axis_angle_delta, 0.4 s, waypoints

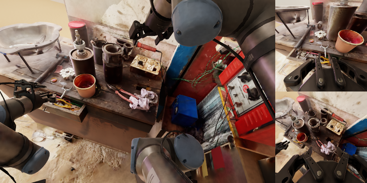R 376 -225 412, 47 2 -88, 0 -100 -2, 87. L 452 214 91, 75 -26 -61, -32 -95 0, 32. Camera -49 -31 666, 58 -29 -76, -28 -95 14

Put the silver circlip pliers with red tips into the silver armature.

left position: 0.7 -1.4 -3.3; rotation: -0.24 -0.75 -0.62 2.6
